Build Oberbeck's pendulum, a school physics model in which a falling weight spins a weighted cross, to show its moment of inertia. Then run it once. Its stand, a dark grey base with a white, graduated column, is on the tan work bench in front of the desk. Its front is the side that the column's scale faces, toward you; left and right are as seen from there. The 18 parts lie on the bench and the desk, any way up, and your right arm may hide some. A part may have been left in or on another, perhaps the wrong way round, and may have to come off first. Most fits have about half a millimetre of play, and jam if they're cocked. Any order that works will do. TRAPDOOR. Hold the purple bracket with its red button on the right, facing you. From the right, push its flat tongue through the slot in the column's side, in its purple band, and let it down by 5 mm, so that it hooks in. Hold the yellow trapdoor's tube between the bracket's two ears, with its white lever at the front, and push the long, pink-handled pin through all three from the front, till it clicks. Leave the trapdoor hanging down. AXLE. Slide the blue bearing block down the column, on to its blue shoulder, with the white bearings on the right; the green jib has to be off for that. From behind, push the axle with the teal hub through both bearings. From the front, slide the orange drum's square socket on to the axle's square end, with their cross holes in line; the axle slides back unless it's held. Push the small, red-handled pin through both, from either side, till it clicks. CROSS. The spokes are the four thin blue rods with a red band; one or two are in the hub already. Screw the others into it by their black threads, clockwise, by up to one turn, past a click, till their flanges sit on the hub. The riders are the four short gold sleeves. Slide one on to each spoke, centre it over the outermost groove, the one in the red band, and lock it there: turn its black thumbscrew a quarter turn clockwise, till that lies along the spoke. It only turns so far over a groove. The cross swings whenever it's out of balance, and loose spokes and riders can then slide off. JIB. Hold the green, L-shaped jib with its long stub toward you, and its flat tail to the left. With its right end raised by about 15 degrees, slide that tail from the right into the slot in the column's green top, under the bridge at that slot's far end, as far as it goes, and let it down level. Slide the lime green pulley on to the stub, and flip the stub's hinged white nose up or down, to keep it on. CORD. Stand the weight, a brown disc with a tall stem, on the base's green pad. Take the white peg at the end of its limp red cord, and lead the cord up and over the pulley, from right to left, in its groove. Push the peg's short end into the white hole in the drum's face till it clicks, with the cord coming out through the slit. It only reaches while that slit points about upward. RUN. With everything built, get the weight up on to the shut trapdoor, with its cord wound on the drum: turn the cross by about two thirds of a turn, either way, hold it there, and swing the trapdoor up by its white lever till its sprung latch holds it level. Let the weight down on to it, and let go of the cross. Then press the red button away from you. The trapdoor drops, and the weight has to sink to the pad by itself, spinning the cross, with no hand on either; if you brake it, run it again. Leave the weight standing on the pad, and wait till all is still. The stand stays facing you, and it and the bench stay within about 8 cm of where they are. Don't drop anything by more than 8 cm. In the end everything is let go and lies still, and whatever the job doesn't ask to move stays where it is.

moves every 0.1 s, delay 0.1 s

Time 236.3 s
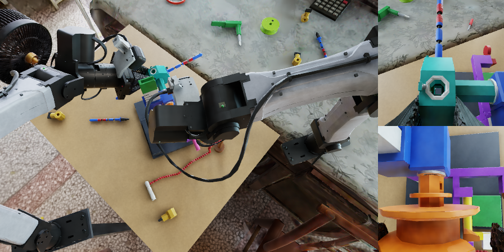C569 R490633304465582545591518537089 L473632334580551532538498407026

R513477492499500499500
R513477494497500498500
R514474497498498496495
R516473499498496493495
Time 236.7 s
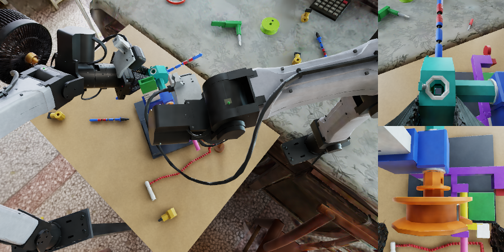C569 R491627303466583545591517537088 L473632334580551532538498407026

R522474509498492489490
R528476517497489486490
R526486516497490486490
R526494514496490486490
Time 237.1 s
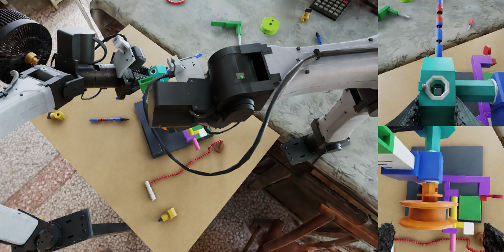C569 R494618309471585544590509542074 L473632334580551532538498407026

R525499510495489487490
R525502512494489487490
R525502515494489487490
R529503519492487486490
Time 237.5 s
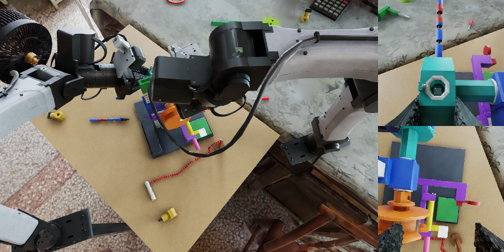C569 R499619315480589542588498548058 L473632334580551532538498407026

R533504522491485485490
R531503518490486487490
R534505516489484488490
R536508514487483488490
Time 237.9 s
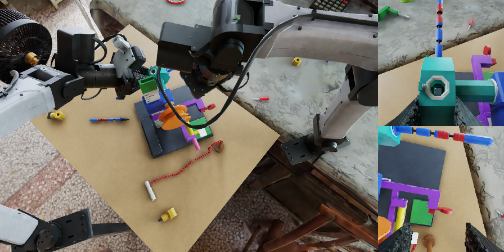C569 R506621326489593536582489556043 L473632334580551532538498407026

R535509512487484489490
R535509512486483491492
R536511510485481492500
R534510507485483494500
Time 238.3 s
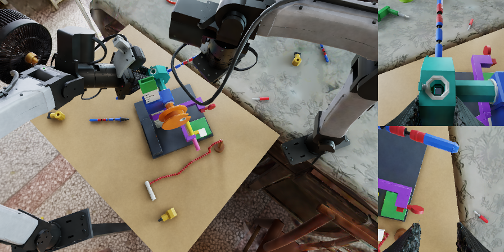C569 R515625335497596526574485566032 L473632334580551532538498407026

R534510508485482497500
R533512507484481499500
R529511504485482501500
R528511503485482504500
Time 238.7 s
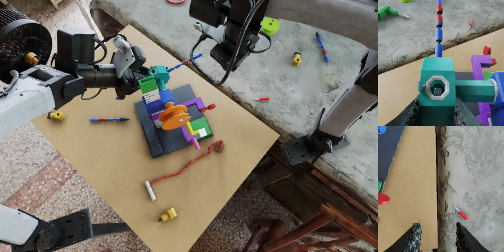C569 R526629343502599515565487575032 L473632334580551532538498407026

R528512501484481506500
R526510499485482507500
R527510499486482509500
R527512496486481512500
